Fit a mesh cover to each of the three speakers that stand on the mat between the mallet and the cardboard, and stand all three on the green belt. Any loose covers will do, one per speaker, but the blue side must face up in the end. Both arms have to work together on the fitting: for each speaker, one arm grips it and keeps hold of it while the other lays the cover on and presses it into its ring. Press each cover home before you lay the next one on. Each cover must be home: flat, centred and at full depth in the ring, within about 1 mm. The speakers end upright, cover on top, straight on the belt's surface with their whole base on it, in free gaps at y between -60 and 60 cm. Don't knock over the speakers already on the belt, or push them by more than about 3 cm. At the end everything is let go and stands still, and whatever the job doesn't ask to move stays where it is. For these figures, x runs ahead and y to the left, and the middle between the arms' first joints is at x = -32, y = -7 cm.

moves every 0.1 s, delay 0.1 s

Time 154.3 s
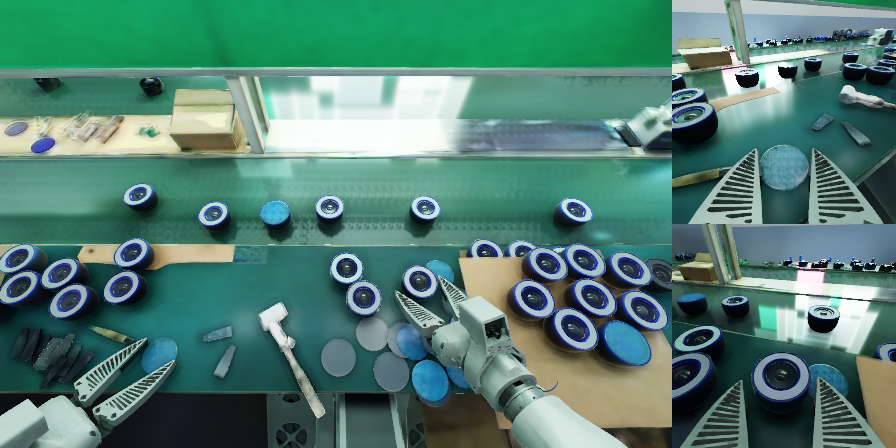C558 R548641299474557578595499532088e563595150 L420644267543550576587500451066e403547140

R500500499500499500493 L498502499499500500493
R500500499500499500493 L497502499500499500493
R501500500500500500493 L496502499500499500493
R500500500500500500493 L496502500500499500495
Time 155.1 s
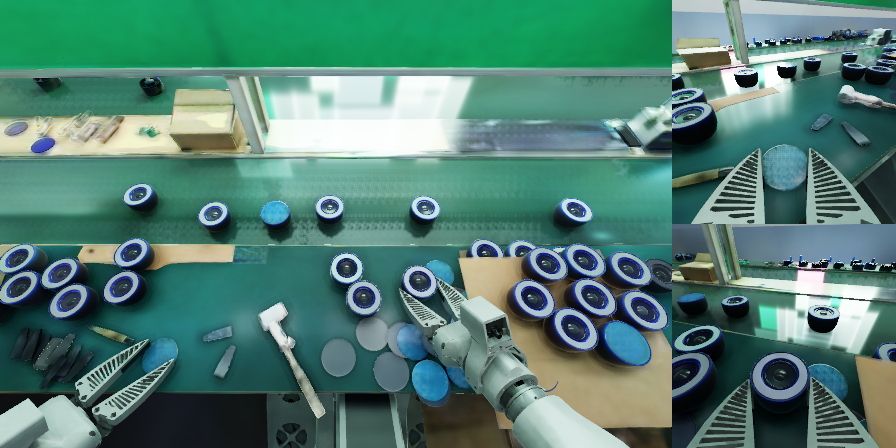C558 R549642299474557578595500532070e563596150 L421644267543550575587500450058e403547140

R500500500500500500507 L498502499
L497500499
L497499498
L499489496500500500500
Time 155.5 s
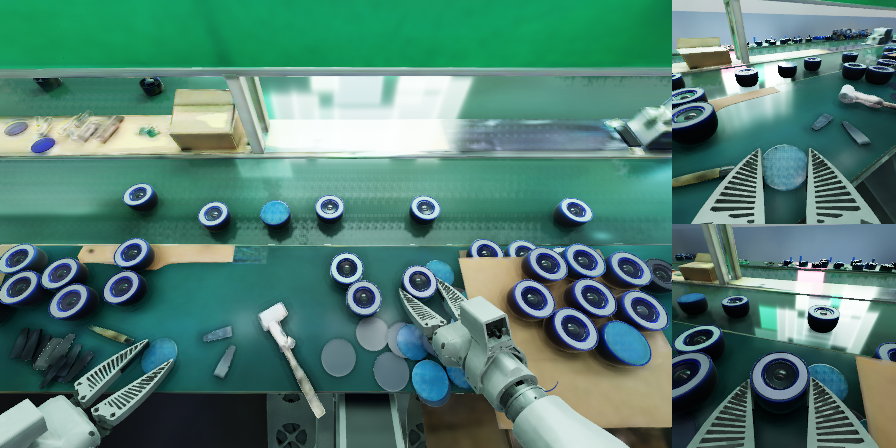C558 R549642299474557578595500532070e563596150 L420644266543550575587500451058e402546140

L503479495500501500500
L519471498499505500500
L533467501498508500500
L550473506498510501500
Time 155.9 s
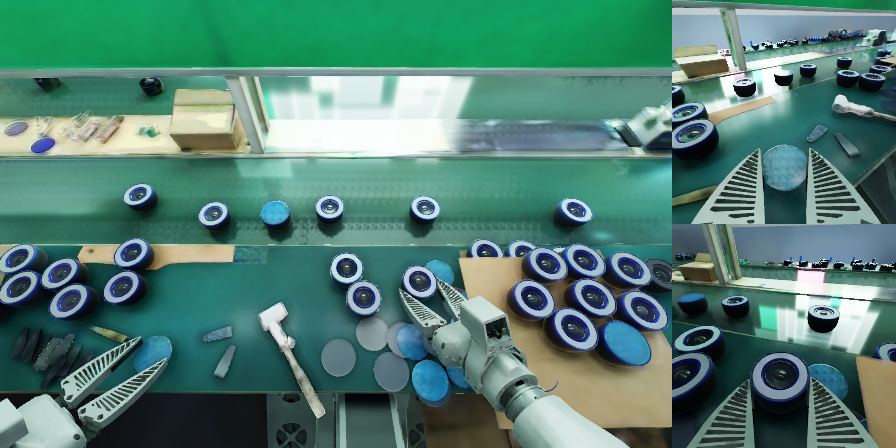C558 R549642299474557578595500532070e563596150 L424634267545551573585501447058e402541138

L561482509497510501500
L567489513498511501500e493502516
L570493515498511501500e492508524
L569492519499511502500
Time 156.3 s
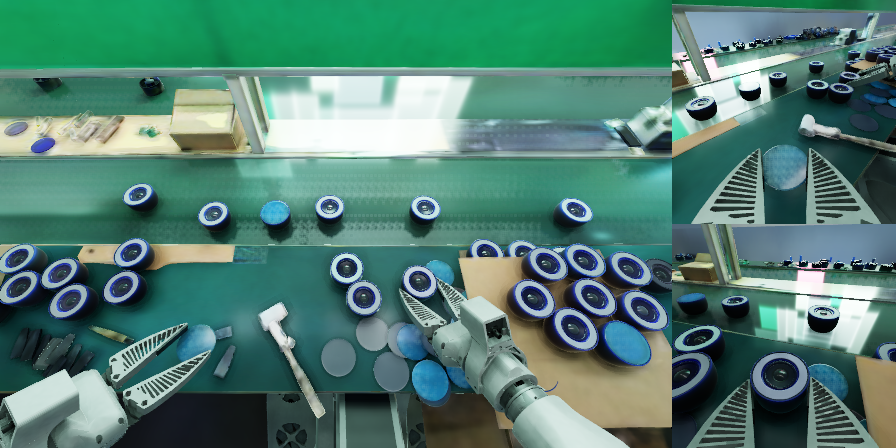C558 R549642299474557578595500532070e563596150 L444628270553554565577500437058e399537141

L570492519499512502500
L570492518499512501500
L569491519500512502500
L569490520500512502500
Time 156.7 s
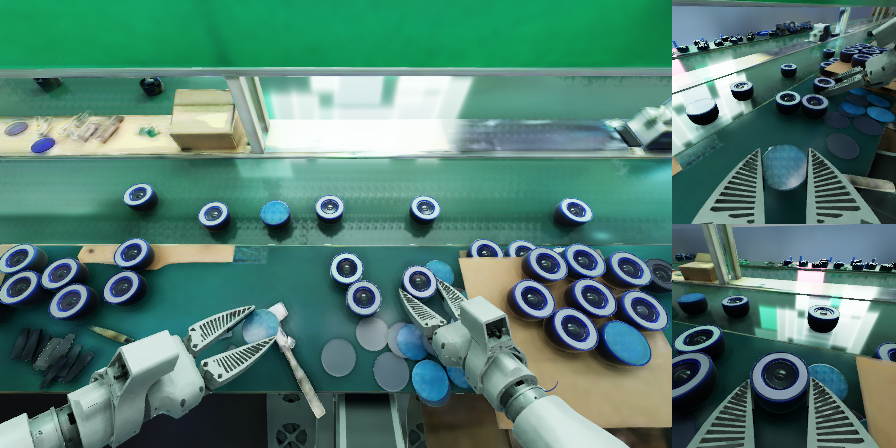C558 R549642299474557578595500532070e563596150 L476627277562557554566499424058e395538161

L568489521500512502500
L566487524501512503500e505494575
L564481530503512504500e509546551
L576476535503512502500e517576549
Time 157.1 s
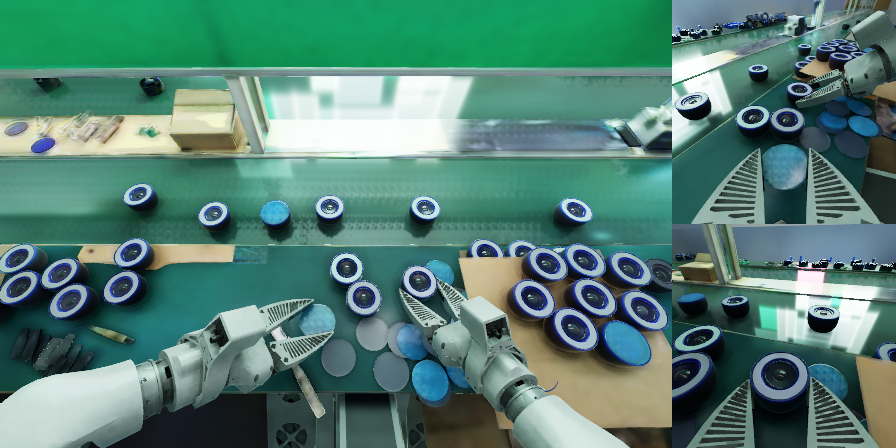C558 R549642299474557578595500532070e563596150 L499630280567561542555497416058e395535188

L593471537503515501500e530583566
L591468533504515500500e533568568
L580466529504513500500e533547564
L549470523504507499500e522522542
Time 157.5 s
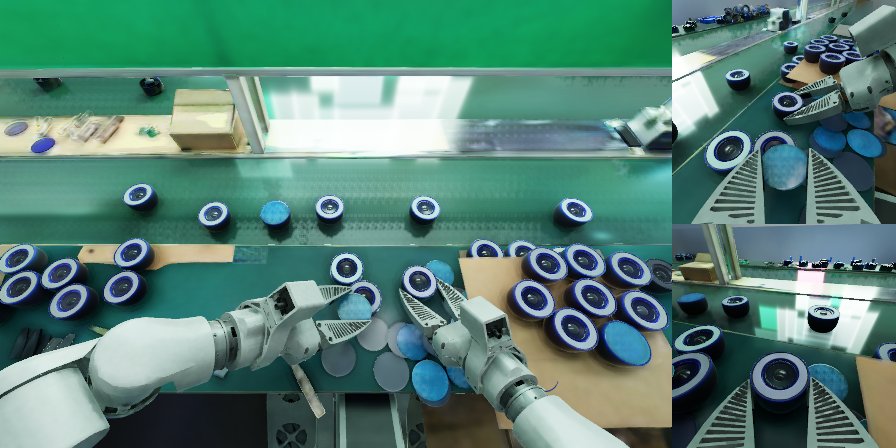C558 R549642299474557578595500532070e563596150 L519629286570563533545497411058e399554199

L516478515504502499500
L502495504
hold
hold
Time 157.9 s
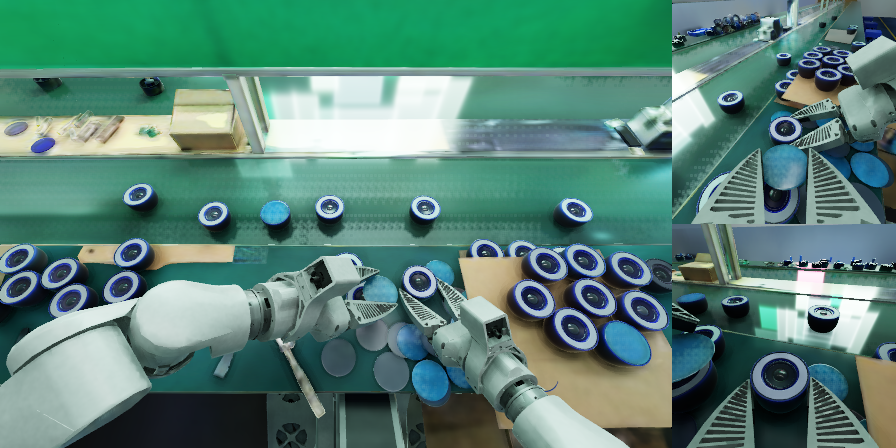C558 R549642299474557578595500532070e563596150 L527623291571562532541500409058e404559209

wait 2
L507500502
L513500505
L526499512
L537499517
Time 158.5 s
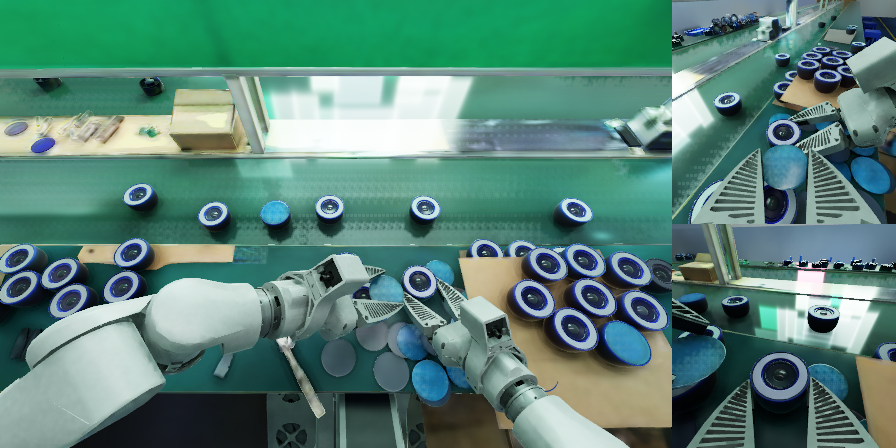C558 R549642299474557578595500532070e563596150 L531624292571562532541500409058e407561212

L541498519
L540500520
L529506515
L519511510
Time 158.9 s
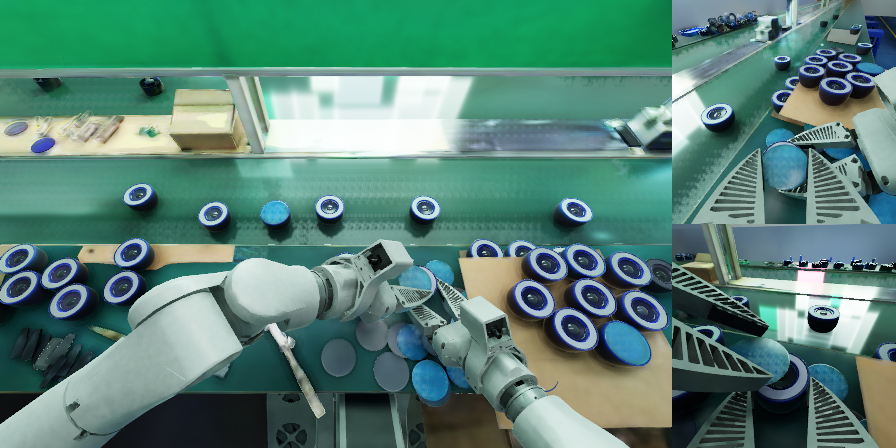C558 R549642299474557578595500532070e563596150 L546626298571563532541500409058e418568222

L510512506
L506510503
L503507502
L501505500
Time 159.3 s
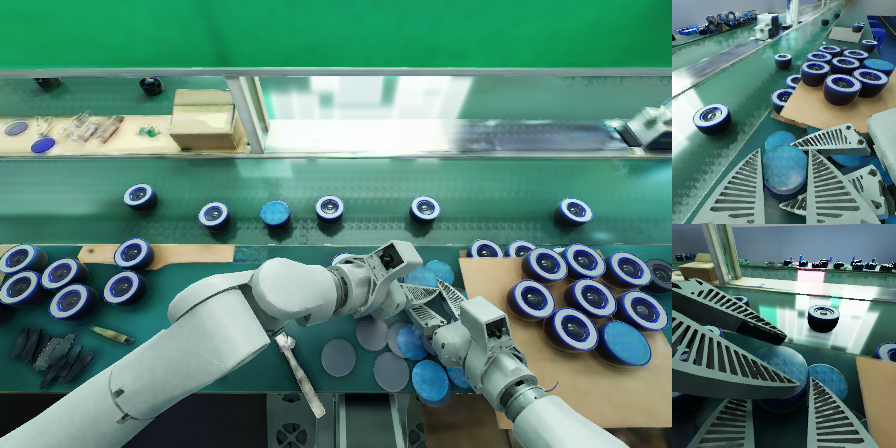C558 R549642299474557578595500532070e563596150 L550630301571562532541500409058e422570224

L501502500
hold
hold
hold
L500501499500500499514
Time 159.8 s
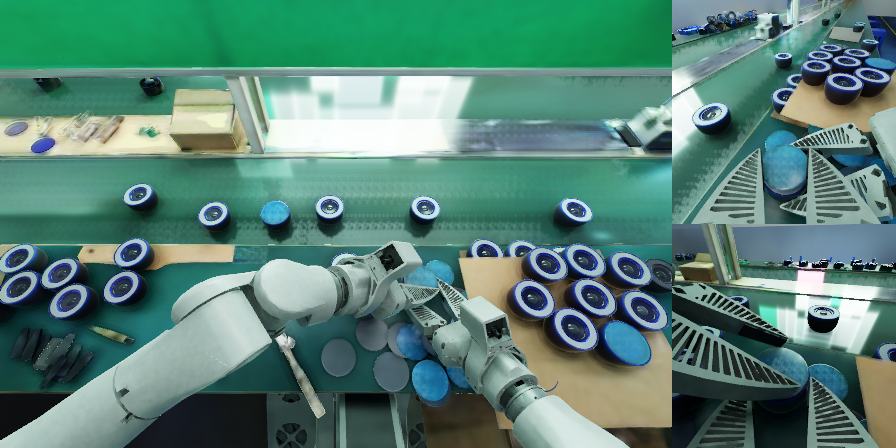C558 R549642299474557578595500532070e563596150 L550631301571562532541500409058e422570224

L500500499500500499511
L498498499499500500506
L497494500
L497493499
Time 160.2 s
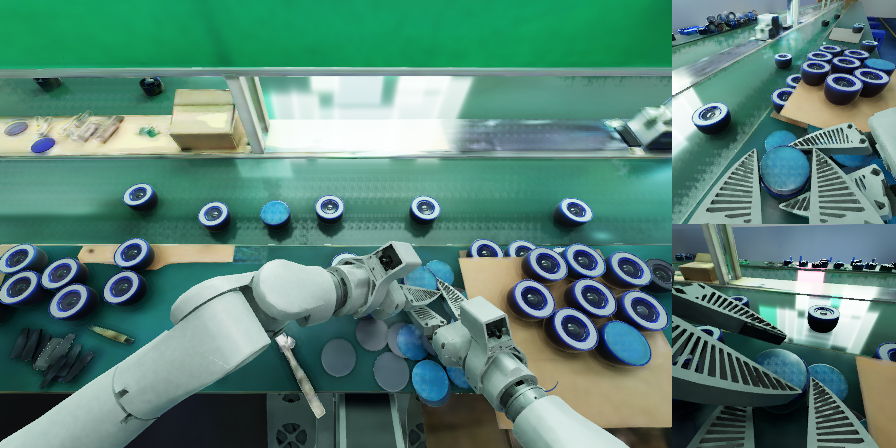C558 R549642299474557578595500532070e563596150 L550631301572562532541500409068e422570224

L498494498
L499496498
L499498499
hold
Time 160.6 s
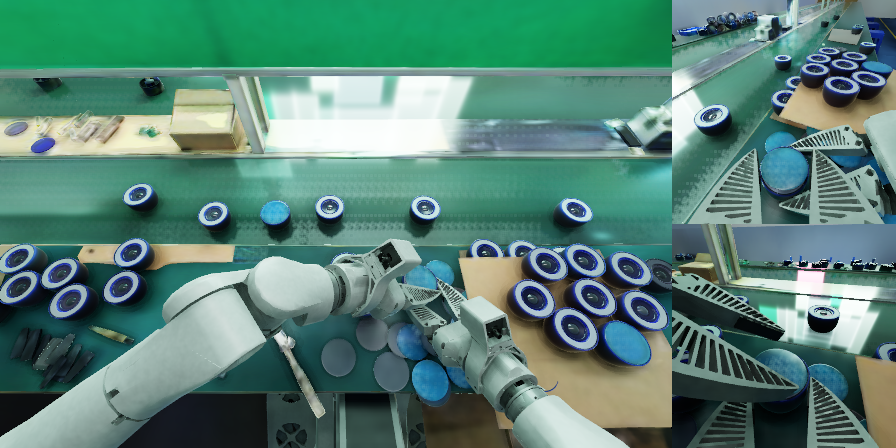C558 R549642299474557578595500532070e563596150 L549629300572562532541500409068e421570224

hold
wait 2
L500500500500500500460
L500500500500500500460
L500504500500500500473
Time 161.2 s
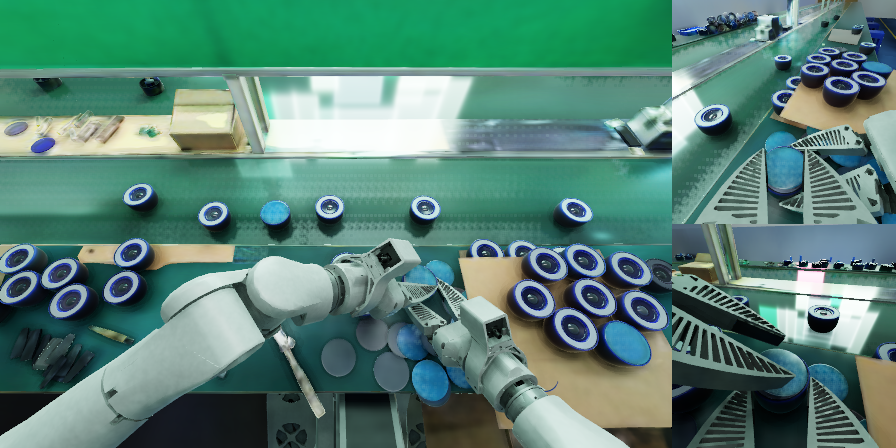C558 R549642299474557578595500532070e563596150 L549629300572562532541499409036e421570224

L501509500
L500512500
L499514499
L499511499
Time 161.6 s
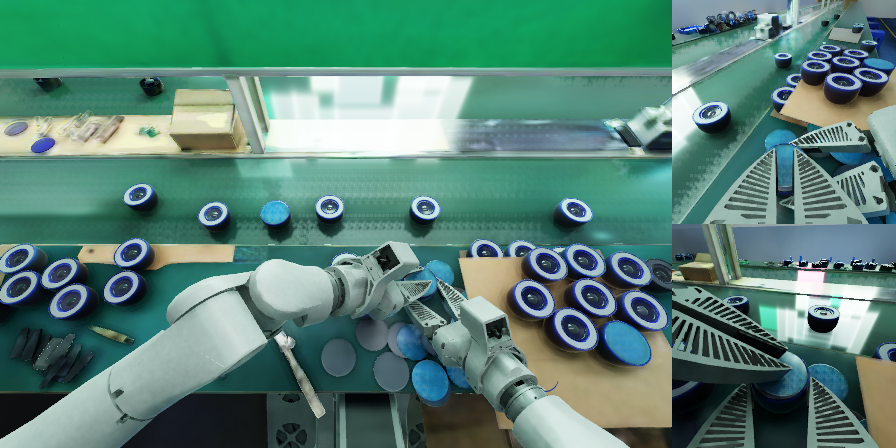C558 R549642299474557578595500532070e563596150 L549631301572562532541499409020e421570224

L497509498
L498506499
L498506499
L496501498
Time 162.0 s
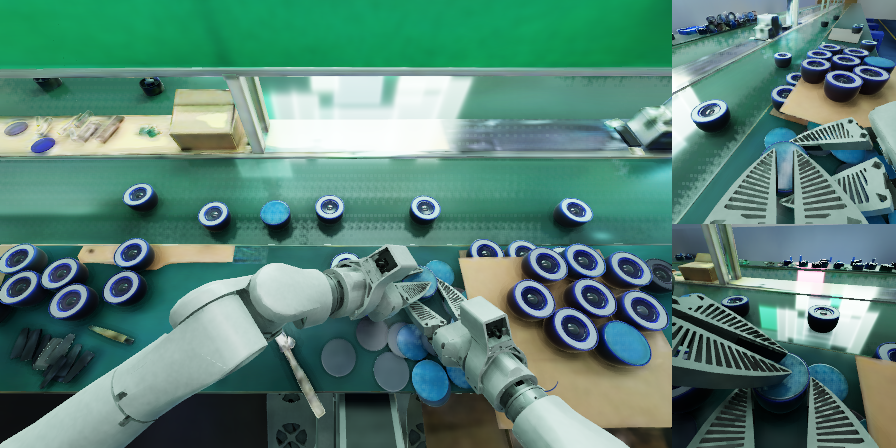C558 R549642299474557578595500532070e563596150 L549633300572561532541499409020e420570223

L494497497
L483489492
L474482488
L464485482
